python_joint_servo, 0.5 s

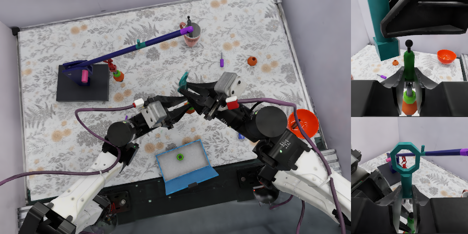R joints 41 59 55 8 -5 1, 277 -43 363, 70 71 5, 72 -70 1, 14. L joints -42 85 43 57 31 -9, 264 -56 284, 28 -94 22, -96 -28 0, 14. Camera 116 9 883, 18 -3 -98, -18 -98 0
right.servo_j([0.708, 1.038, 0.958, 0.136, -0.088, 0.016])
right.gripper.move(0.014)
left.servo_j([-0.738, 1.482, 0.750, 0.998, 0.540, -0.149])
left.gripper.move(0.014)

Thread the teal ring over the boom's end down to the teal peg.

right.servo_j([0.708, 1.039, 0.961, 0.125, -0.087, 0.019])
right.gripper.move(0.000)
left.servo_j([-0.721, 1.452, 0.744, 0.970, 0.573, -0.154])
left.gripper.move(0.000)
